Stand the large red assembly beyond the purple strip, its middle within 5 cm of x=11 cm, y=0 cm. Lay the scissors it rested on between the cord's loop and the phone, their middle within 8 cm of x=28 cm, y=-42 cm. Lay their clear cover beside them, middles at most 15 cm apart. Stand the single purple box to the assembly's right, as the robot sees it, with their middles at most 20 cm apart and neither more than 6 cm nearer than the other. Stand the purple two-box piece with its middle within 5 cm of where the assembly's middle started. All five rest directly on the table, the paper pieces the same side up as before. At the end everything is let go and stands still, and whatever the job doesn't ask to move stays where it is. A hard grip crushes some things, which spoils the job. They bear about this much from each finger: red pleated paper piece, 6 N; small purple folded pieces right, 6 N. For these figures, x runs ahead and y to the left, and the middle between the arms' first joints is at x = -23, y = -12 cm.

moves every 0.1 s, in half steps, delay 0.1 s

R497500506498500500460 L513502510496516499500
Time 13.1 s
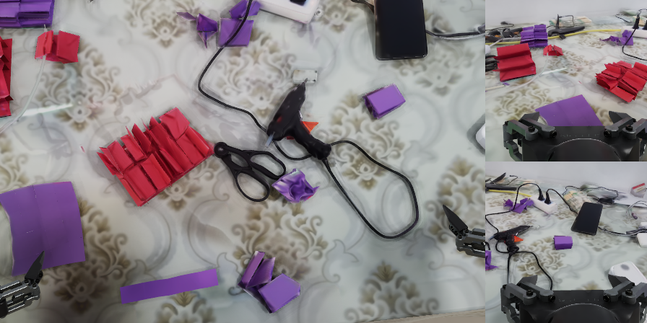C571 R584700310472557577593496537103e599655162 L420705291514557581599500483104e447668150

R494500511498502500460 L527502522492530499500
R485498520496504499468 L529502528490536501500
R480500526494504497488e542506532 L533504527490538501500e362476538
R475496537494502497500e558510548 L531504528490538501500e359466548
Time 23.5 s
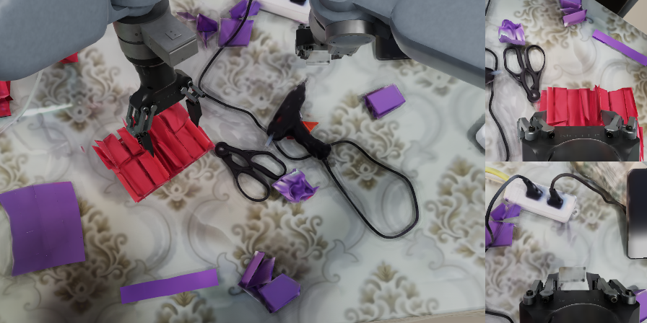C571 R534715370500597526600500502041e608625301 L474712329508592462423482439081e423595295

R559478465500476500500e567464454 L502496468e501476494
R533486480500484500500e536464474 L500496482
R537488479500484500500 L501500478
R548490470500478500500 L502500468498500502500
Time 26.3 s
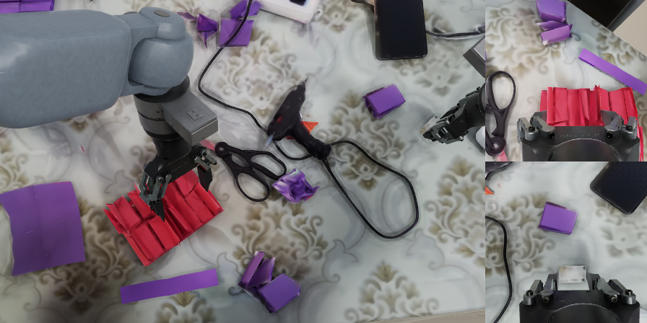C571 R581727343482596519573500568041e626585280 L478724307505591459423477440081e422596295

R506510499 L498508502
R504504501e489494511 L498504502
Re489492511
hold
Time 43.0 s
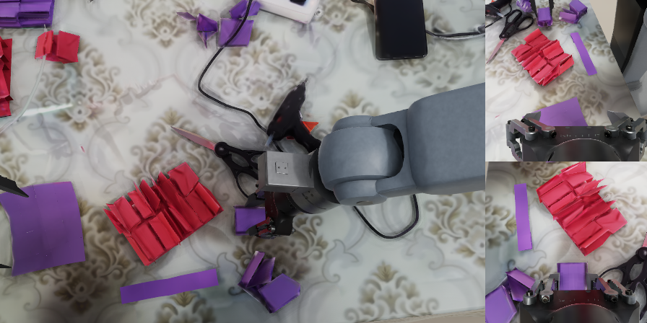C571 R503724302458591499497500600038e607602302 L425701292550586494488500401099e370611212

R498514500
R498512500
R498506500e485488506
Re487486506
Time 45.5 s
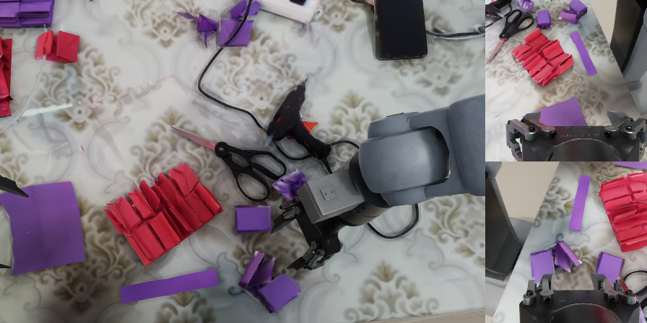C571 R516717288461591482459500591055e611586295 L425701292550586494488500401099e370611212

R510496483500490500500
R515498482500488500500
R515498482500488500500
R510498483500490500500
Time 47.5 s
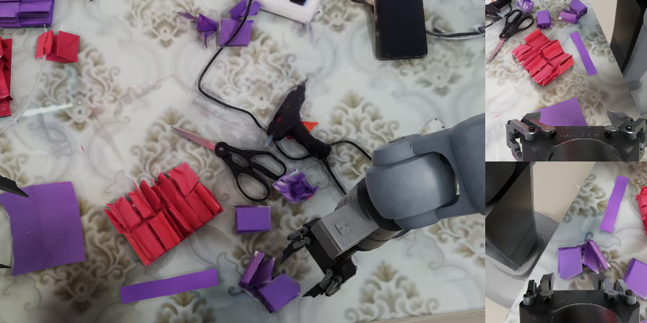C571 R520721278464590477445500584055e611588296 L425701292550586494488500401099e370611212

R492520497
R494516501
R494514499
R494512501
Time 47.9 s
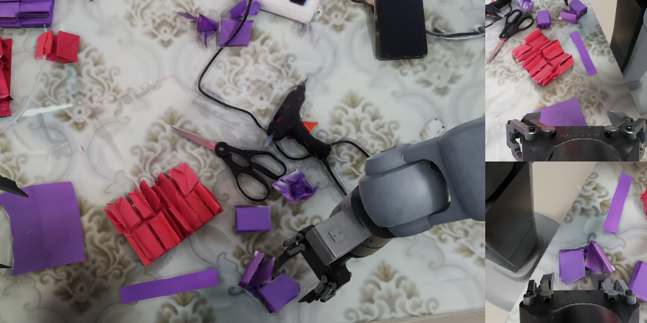C571 R519724276464590476446500584055e609591298 L425701292550586494488500401099e370611212

R494512499
R494514501
R496510501e501516504
R497504504e504512501
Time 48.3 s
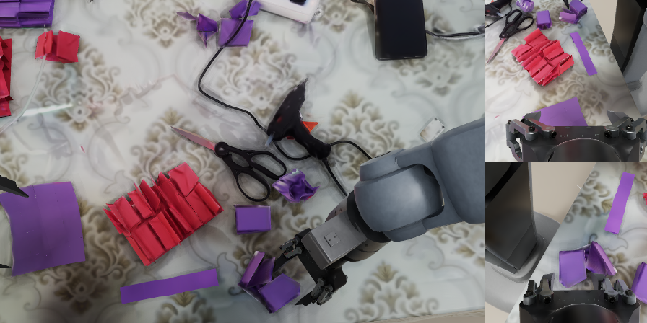C571 R518726276464590476445500584055e608593300 L425701292550586494488500401099e370611212

R497500504
hold
hold
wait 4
R500500500500500500474
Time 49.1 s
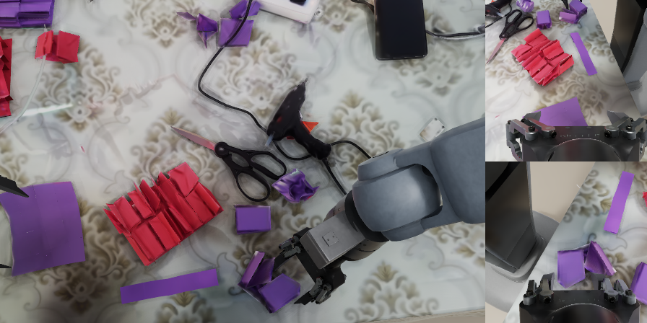C571 R518726276464590477446500584055e608594300 L425701292550586494488500401099e370611212

R500500500500500500474
R500500500500500500481
R500500500500500500495
hold
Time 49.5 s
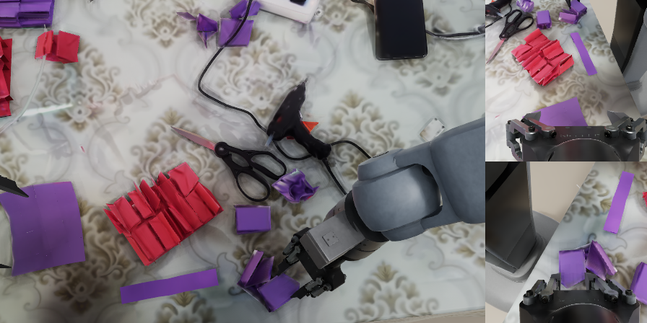C571 R518726276464590477446500584034e608593299 L425701292550586494488500401099e370611212

hold
R500482500500500500506
R500462500
R498442500
R498436498
R498460500
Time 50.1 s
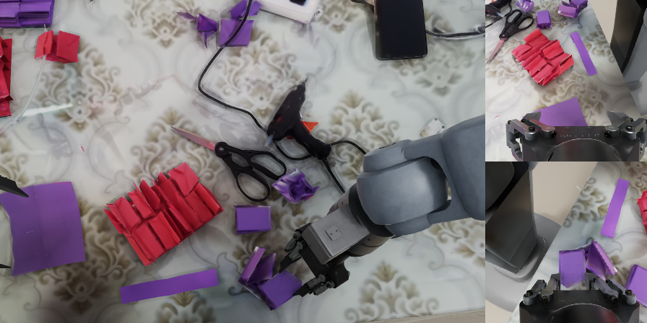C571 R518719276464590477446500584034e611589297 L425701292550586494488500401099e370611212

R498486500e513502492
Re508510497
hold
hold
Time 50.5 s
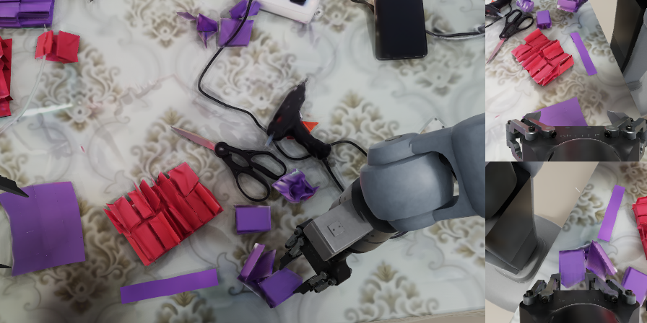C571 R518715277464590477446500584034e613588294 L425701292550586494488500401099e370611212

hold
hold
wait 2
R495476505500502500500
R491454509500504500500
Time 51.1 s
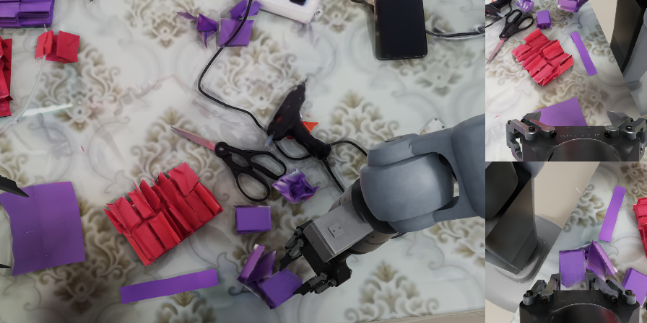C571 R518715276464590477446500584034e613587294 L425701292550586494488500401099e370611212

R467432538502506500500
R450426558502508500500
R444444571504506501500e476486513
R449466564502506500500e471498520
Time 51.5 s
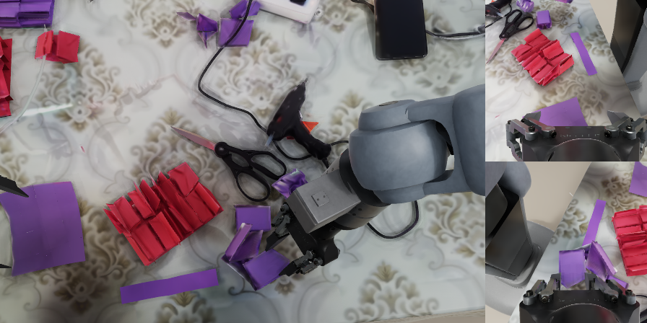C571 R511702283463590478449500586034e612582293 L425701292550586494488500401099e370611212

R452476558
R468484542
R466490544502504500500
R455492549500506500500
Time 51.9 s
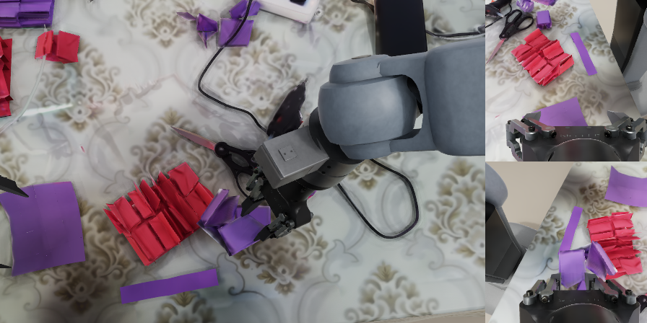C571 R503697293463590479452500588034e606581296 L425701292550586494488500401099e370611212

R448490560500506500500
R466494546
R466498546502506498500
R455502551500506500500
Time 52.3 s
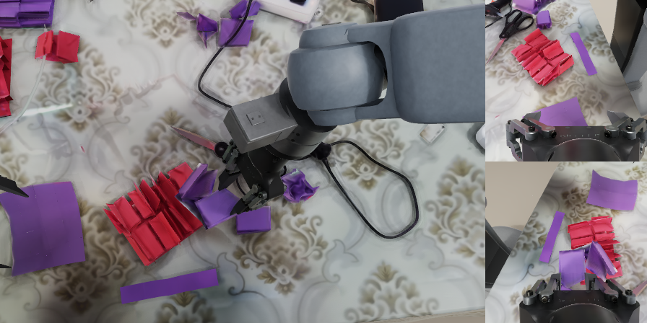C571 R495696302462590480454500589034e599581301 L425701292550586494488500401099e370611212

R446502559500506500500
R464502546
R464506544
R457514549500504500500
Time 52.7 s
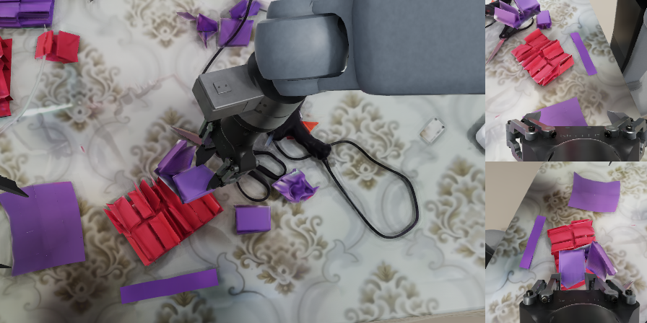C571 R487697311462591481457501590034e590583305 L425701292550586494488500401099e370611212

R448516558502506502500
R464510542
R466516540500506500500
R458526545
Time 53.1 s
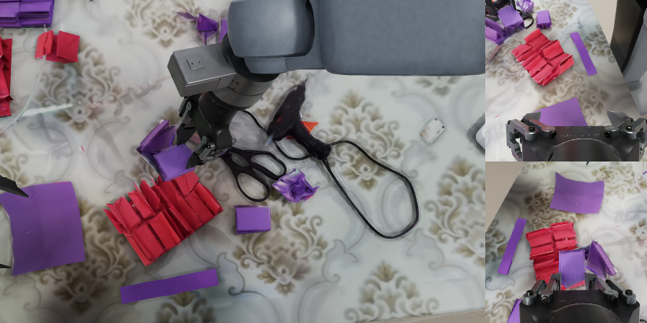C571 R479699320461591483460500591034e582586309 L425701292550586494488500401099e370611212

R453534552500506500500
R466524540
R473532533500504500500e478544513
R472548533500506500500e476558515
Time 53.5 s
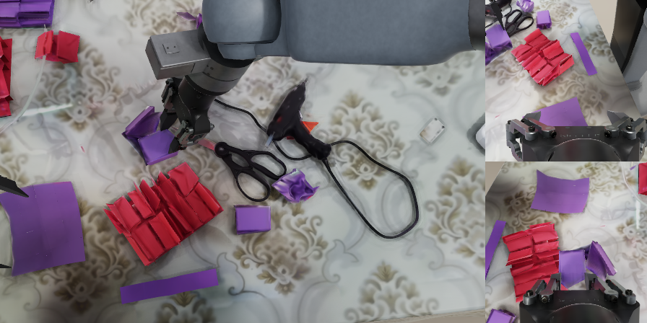C571 R472705328461591484462500593034e574592312 L425701292550586494488500401099e370611212

R470560530498506502500
R479542523
R490536517502504500500
R497538510
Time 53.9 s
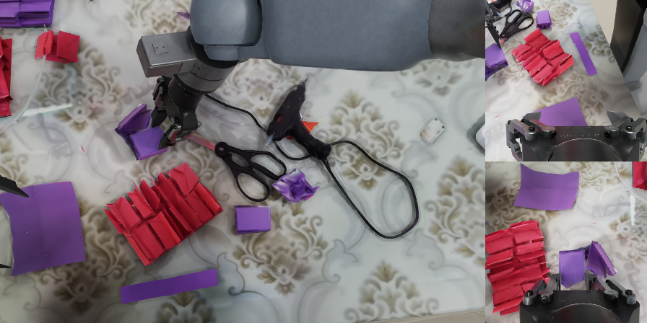C571 R467714332460590485465500594034e570601315 L425701292550586494488500401099e370611212

R500542500e499542504
R498534502e504542503
R496524501
R497518504
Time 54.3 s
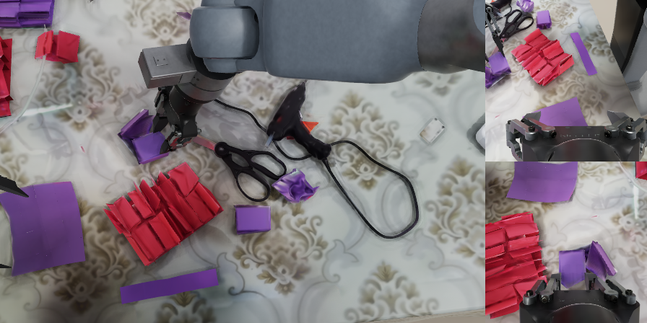C571 R467721333460591486465500594034e570608315 L425701292550586494488500401099e370611212

R497514504
R498514502
R497514504
R499514504e504524501
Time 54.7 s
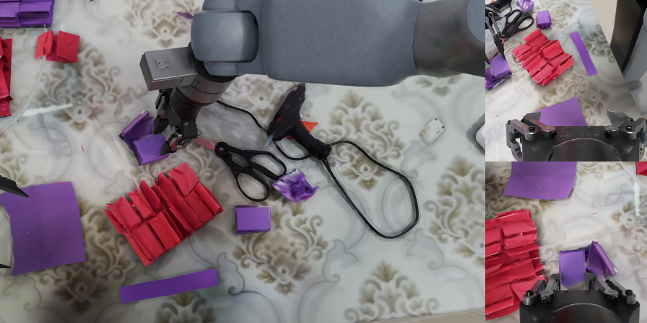C571 R467724333460591486466500594034e569610315 L425701292550586494488500401099e370611212

R498514502e506526501
R498508500
hold
R499500504
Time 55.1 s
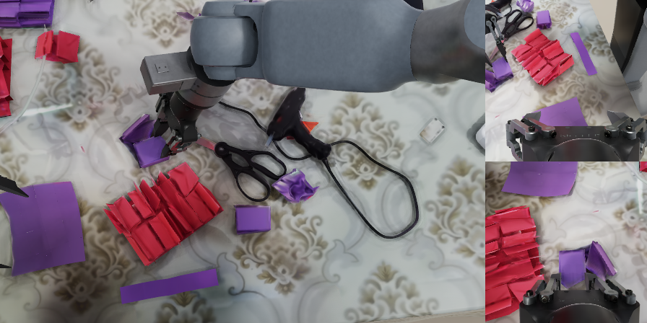C571 R466726333460591485465500594034e570613315 L425701292550586494488500401099e370611212

R501500504
hold
hold
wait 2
R500500500500502500521
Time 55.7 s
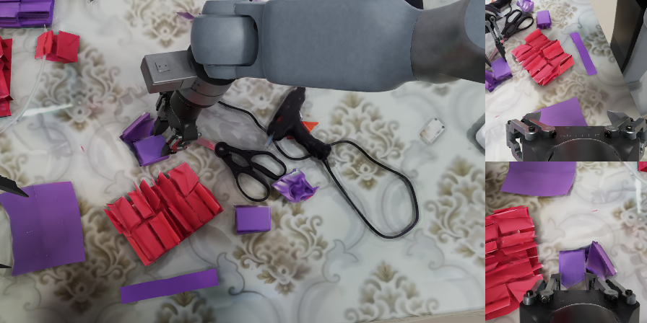C571 R467726333460591486466500594034e570613315 L425701292550586494488500401099e370611212

R500500500500502500521
R498500498498500500515
R499500496
hold
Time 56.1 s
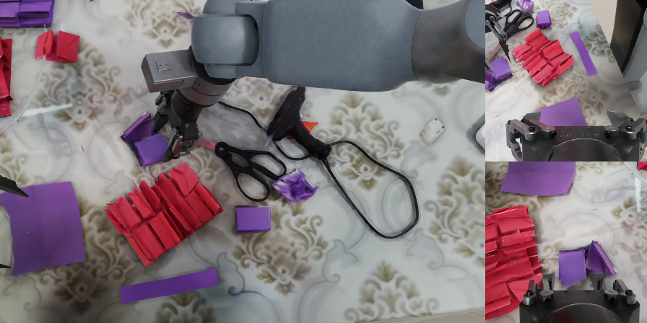C571 R467726333460591486466500594053e570613315 L425701292550586494488500401099e370611212

hold
hold
R508480503
R515462506
R527456510502516498500
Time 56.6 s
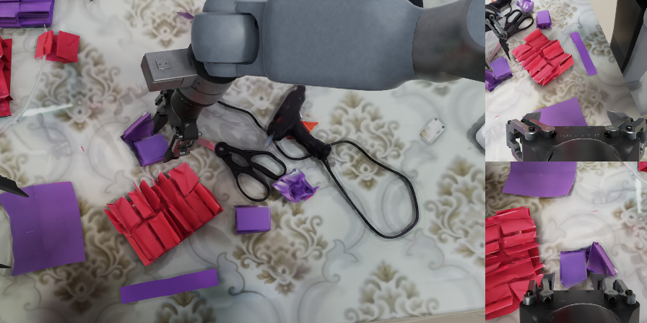C571 R468724333460591485466501594053e571612315 L425701292550586494488500401099e370611212

R532464504502532498500
R538476489500536498500
R540482485499534496500
R541486483499534496500e548486486
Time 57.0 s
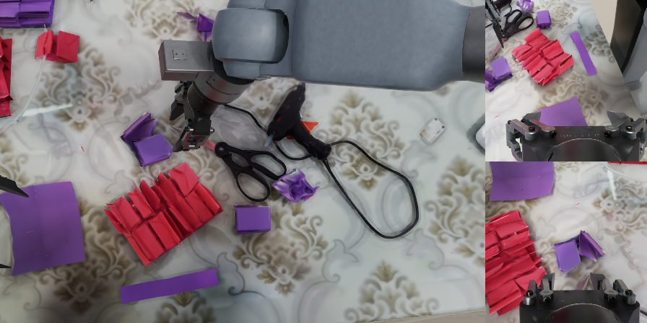C571 R474718335460591496488499599053e582609313 L425701292550586494488500401099e370611212

R541490483498534498500e544484486
R548496484501532496500
R548500484501534496500
R543498479499534496500e526474487
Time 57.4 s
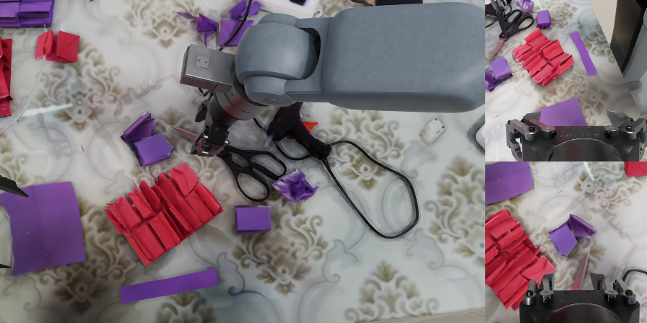C571 R483716333462592506514500599053e591608310 L425701292550586494488500401099e370611212

R547500482499534496500e524474489
R529500492500518498500
R525504491498516498500
R527500495498522498500e503476496
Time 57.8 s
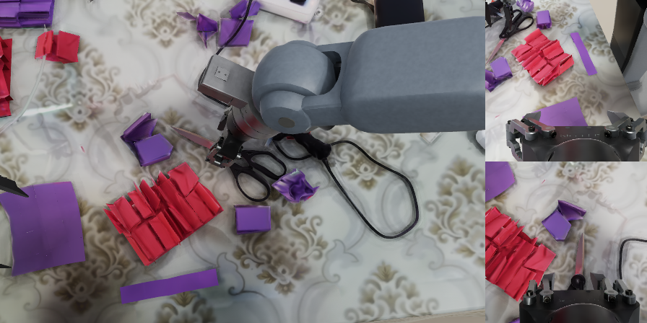C571 R490717331466593512534500594053e595604309 L425701292550586494488500401099e370611212

R527502491498522498500e499466496
R519500496500510498500
R513502494500508498500
R514502498500512498500e486466500
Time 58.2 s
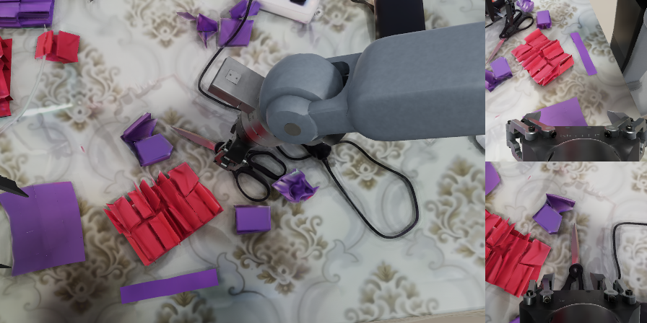C571 R494717330469594516545500589053e595600308 L425701292550586494488500401099e370611212

R515502496500510500500e480456499
R516500500502508498500
R516504498500510498500
R513504496498510498500e486474500
